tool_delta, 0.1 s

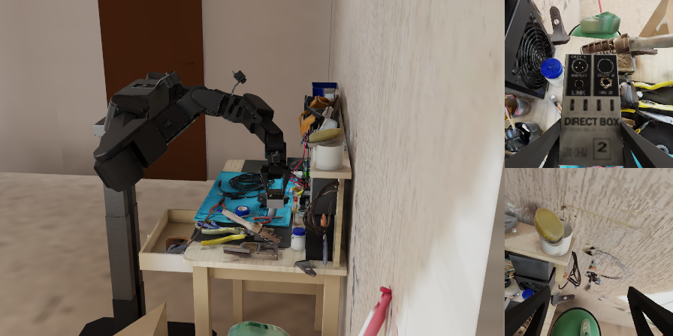R 14 404 1506, 93 36 -9, 1 -27 -96, 79. L 79 739 1778, -2 75 -66, -100 -1 1, 53. Camera 892, 0 34 94, 100 0 0

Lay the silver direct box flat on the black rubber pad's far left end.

R500500500500500500501 L471483525496499505459
